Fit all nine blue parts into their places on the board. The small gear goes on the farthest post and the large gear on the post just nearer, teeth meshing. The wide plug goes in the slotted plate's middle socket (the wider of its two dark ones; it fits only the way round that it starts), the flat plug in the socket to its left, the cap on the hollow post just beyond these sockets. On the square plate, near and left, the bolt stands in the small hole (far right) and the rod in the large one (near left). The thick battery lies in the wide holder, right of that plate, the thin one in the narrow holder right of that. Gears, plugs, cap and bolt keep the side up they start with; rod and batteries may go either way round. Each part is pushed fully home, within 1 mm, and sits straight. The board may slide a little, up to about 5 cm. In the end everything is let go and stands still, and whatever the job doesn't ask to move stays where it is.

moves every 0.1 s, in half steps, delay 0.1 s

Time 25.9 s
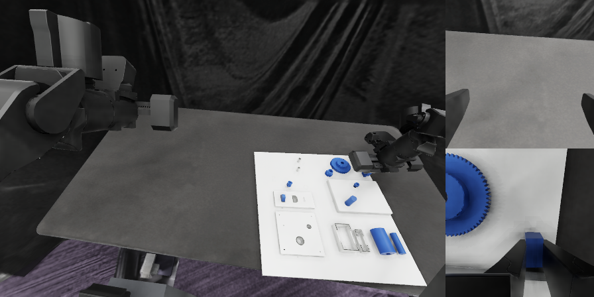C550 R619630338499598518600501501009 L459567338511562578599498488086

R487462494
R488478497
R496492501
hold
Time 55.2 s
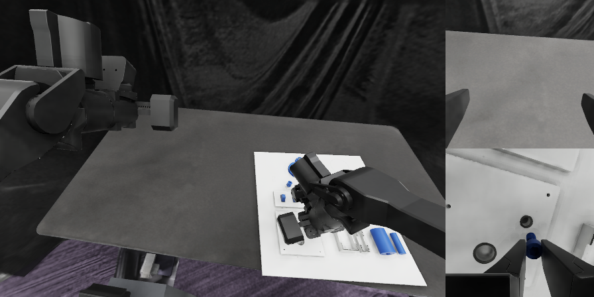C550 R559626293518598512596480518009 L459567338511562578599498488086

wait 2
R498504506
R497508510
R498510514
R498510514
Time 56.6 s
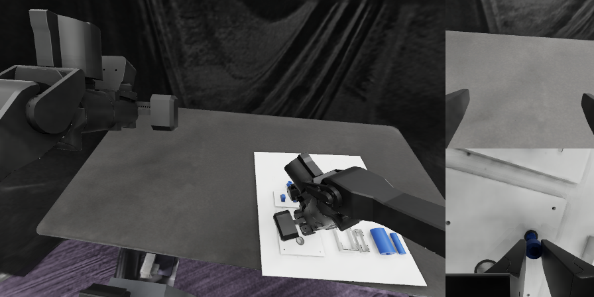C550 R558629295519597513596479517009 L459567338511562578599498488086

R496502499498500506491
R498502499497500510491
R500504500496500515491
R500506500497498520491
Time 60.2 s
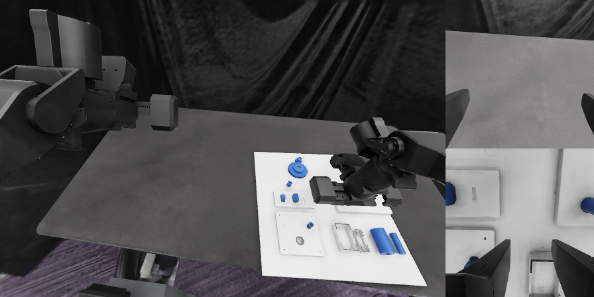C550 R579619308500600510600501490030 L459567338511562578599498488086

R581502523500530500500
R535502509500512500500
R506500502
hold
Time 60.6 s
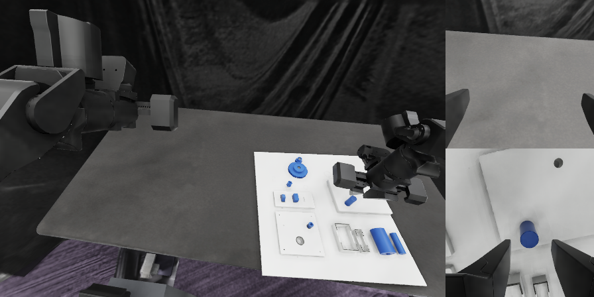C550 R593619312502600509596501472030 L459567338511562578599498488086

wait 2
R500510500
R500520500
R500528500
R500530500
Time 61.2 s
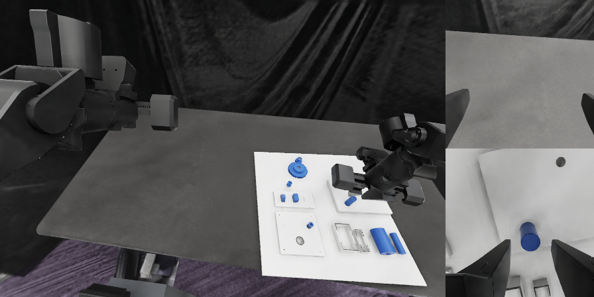C550 R593621312502600509596501472030 L459567338511562578599498488086

R500530500
R499530502
R500518500498500499469
R502506501498500499469
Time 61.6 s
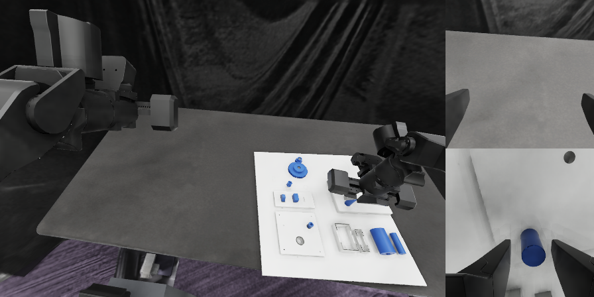C550 R592627312502600509596501472023 L459567338511562578599498488086

R499500502500500500484
R500500500500500500488
R500500500500500500488
R502500501500500500488
R500482500
R500466500
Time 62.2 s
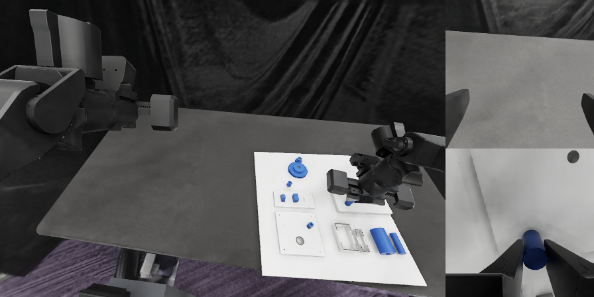C550 R592627312502600509596501473012 L459567338511562578599498488086

R488450491
R476442481
R470438480
R472438480
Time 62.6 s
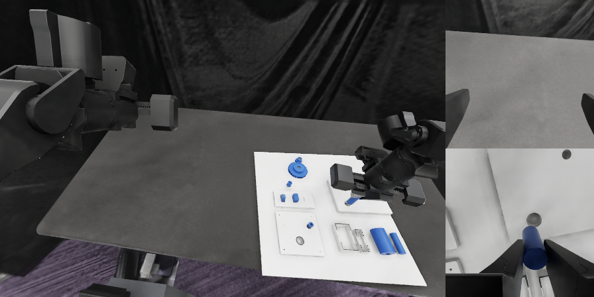C550 R589617310502600509596501473012 L459567338511562578599498488086

R483462487
R493488496
R500500500
hold
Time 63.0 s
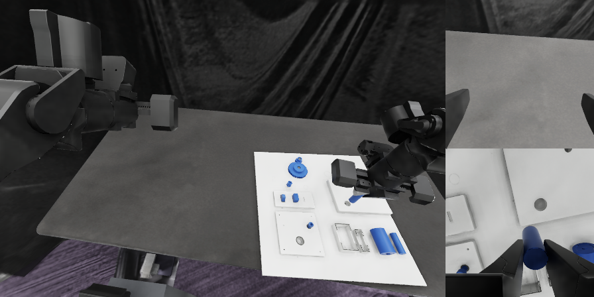C550 R587611308502600509596501472012 L459567338511562578599498488086

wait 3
R492504498500498500490
R469508492499492498490
R440514484497484495490
R416518472498478493490
R405524460498472491490
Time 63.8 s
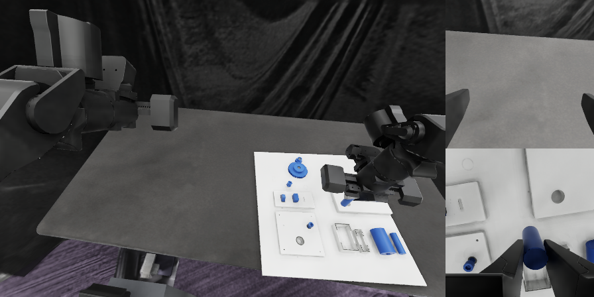C550 R579613306503600508598498480012 L459567338511562578599498488086

R402528447498468491490
R409530439499468489490
R418530435501468490490
R434528435501470490490
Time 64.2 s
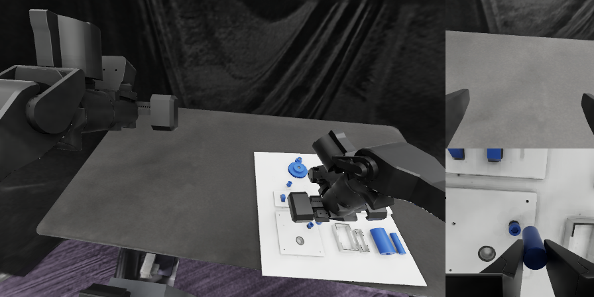C550 R560618295509599508600491502012 L459567338511562578599498488086

R451526442502474492490
R467520454502480492490
R480512472503488497490
R493504488
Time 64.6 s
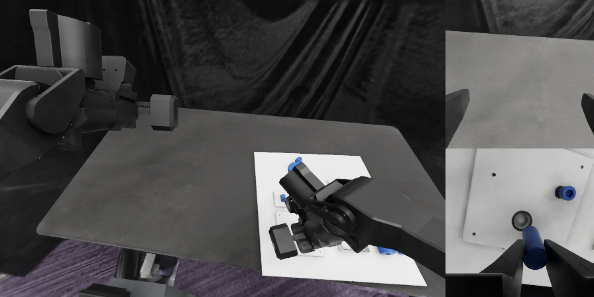C550 R551623284513599511597486518012 L459567338511562578599498488086

hold
hold
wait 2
R500504506
R498508514
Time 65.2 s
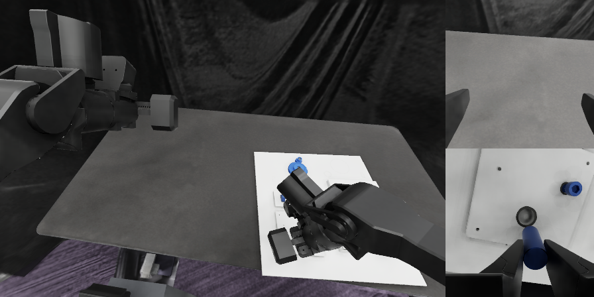C550 R550623283512598512597485519012 L459567338511562578599498488086

R497506512
R497506510
R497508512
R497506510
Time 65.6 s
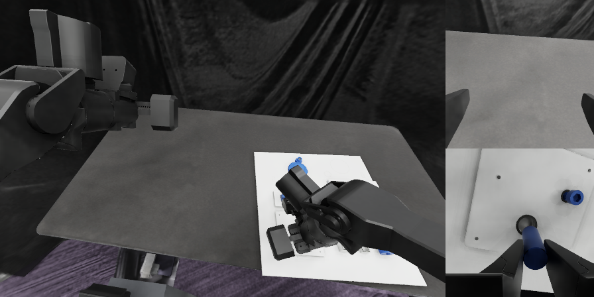C550 R550624286513598512597485519012 L459567338511562578599498488086

R499506504
R499508502
R496508499
R492504498
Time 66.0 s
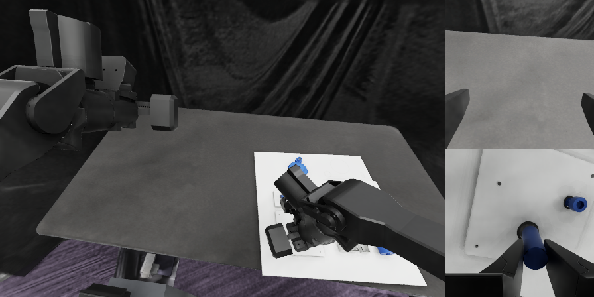C550 R550626287512598512597485519012 L459567338511562578599498488086

R490502497
R490502497
R492500498
R496502499499500504490
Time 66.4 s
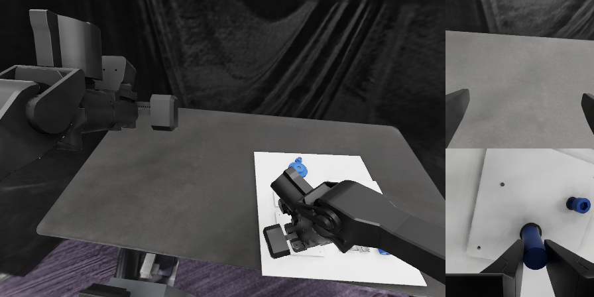C550 R549626287514598513597484519012 L459567338511562578599498488086

R498502499498500508490
R501504498497500512490
R502504501496498514490
R502504501496498514490
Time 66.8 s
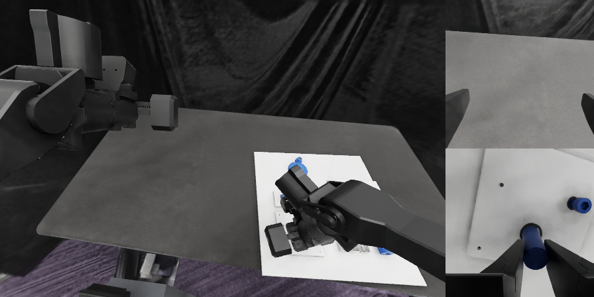C550 R549626287509599512598489518012 L459567338511562578599498488086

R502504501497498512490
R504504501497500512490
R504502501497500512490
R502504499498500508490
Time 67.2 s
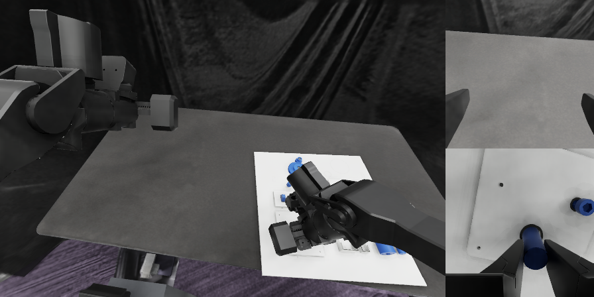C550 R550627287501600509598498518012 L459567338511562578599498488086

R502508499
R502508499
hold
hold
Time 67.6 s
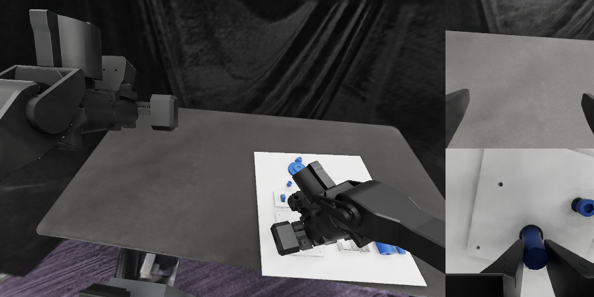C550 R550628287498600509598500519012 L459567338511562578599498488086

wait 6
R500500500500500500514
R500500500500500500512
R500500500500500500511
hold
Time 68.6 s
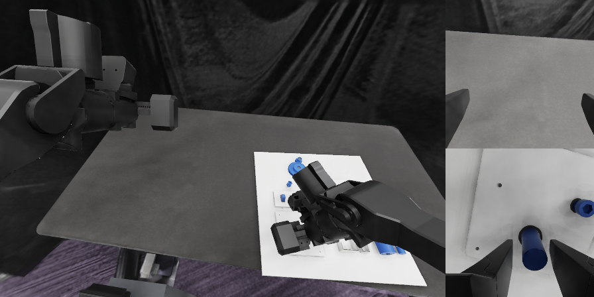C550 R551628287498600510598500518025 L459567338511562578599498488086

R500472500
R500446500
R504450499500500500521
R509470498500500500521
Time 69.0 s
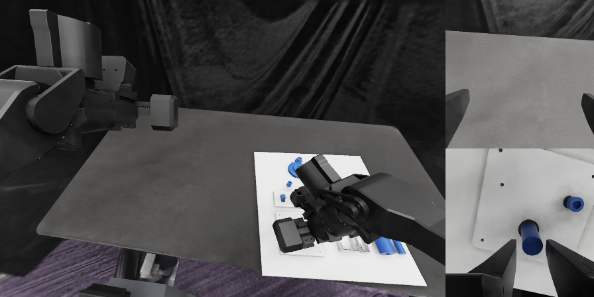C550 R551622287498600509598500518028 L459567338511562578599498488086

R506488500500500500509
hold
hold
hold
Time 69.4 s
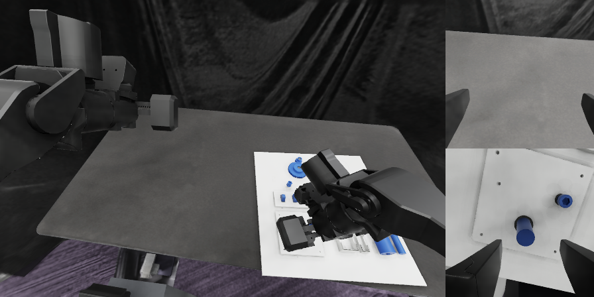C550 R552619287498600509598500518044 L459567338511562578599498488086

R504500501
R518502509500502500500
R537504516499504498500
R556504521497508497500
R572504523497510497500
R586506521497510497500
